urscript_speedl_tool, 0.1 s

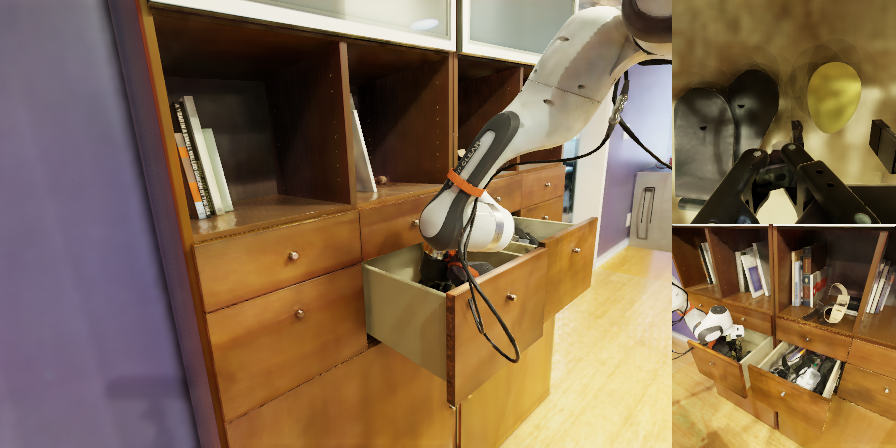R 175 413 728, -27 96 9, -79 -17 -59, 55. Camera 474, -2 22 98, 100 8 0

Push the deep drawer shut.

speedl(in_tool([0.001, 0.028, -0.236, 0.07, 0.07, -0.02]), a=5)
rq_move(99)
